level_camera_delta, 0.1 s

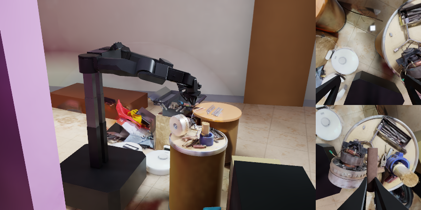R 235 631 1754, 16 97 18, 77 -2 -64, 12. L 208 658 1962, 31 95 1, 3 0 -100, 99. Camera 869, 0 34 94, 100 0 0

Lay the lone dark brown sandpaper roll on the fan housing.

R483521495501486504499 L500500500500500500501
